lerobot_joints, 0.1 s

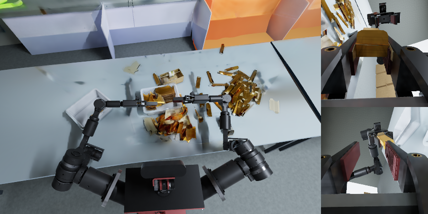R joints -76 82 124 -86 108 97 -1, 487 -115 290, 0 100 2, 27 2 -96, 40. L joints 51 88 -93 -82 -88 67 -6, 482 23 257, 2 -99 -11, -39 -11 92, 26. Camera -120 15 1313, 48 -2 -88, -5 -100 0
{"right_j1.pos": -76.1, "right_j2.pos": 82.3, "right_j3.pos": 123.6, "right_j4.pos": -85.5, "right_j5.pos": 108.0, "right_j6.pos": 96.7, "right_j7.pos": -1.4, "right_grip.pos": 47, "left_j1.pos": 51.1, "left_j2.pos": 88.4, "left_j3.pos": -93.4, "left_j4.pos": -81.6, "left_j5.pos": -88.1, "left_j6.pos": 67.1, "left_j7.pos": -5.9, "left_grip.pos": 30}

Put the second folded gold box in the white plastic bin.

{"right_j1.pos": -76.1, "right_j2.pos": 82.3, "right_j3.pos": 123.6, "right_j4.pos": -85.5, "right_j5.pos": 108.0, "right_j6.pos": 96.7, "right_j7.pos": -1.4, "right_grip.pos": 48, "left_j1.pos": 50.5, "left_j2.pos": 81.9, "left_j3.pos": -95.9, "left_j4.pos": -78.1, "left_j5.pos": -86.3, "left_j6.pos": 72.0, "left_j7.pos": 3.4, "left_grip.pos": 26}
